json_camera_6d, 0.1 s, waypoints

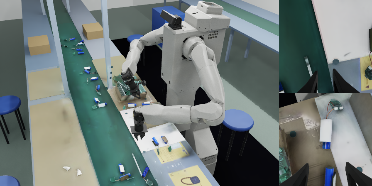R -5 22 2113, 45 73 52, 6 56 -83, 54. L -3 297 1717, 1 79 61, 99 -10 13, 22. Camera 1310, 0 -83 -56
{"right": {"position": [-0.005, 0.022, 2.113], "rotation": [0.890, -0.404, -0.212, 0.056, 0.558, -0.828], "gripper": 0.054}, "left": {"position": [-0.003, 0.297, 1.717], "rotation": [-0.163, -0.599, 0.784, 0.987, -0.103, 0.127], "gripper": 0.022}}

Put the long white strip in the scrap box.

{"right": {"position": [-0.005, 0.022, 2.112], "rotation": [0.887, -0.403, -0.226, 0.043, 0.558, -0.828], "gripper": 0.055}, "left": {"position": [-0.006, 0.304, 1.709], "rotation": [-0.173, -0.595, 0.785, 0.985, -0.108, 0.136], "gripper": 0.026}}
